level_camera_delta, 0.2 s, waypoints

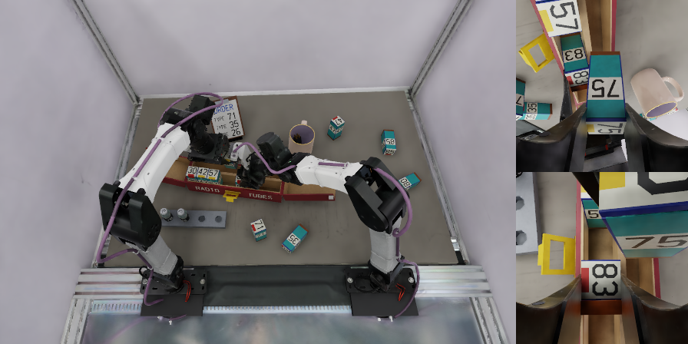R -90 875 466, -82 56 15, 17 -1 99, 36. L -136 782 494, 13 96 23, 18 -25 95, 35. Camera 965, -4 87 49, 100 5 0

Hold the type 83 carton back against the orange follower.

R510501497498500497489 L496496499502498501489
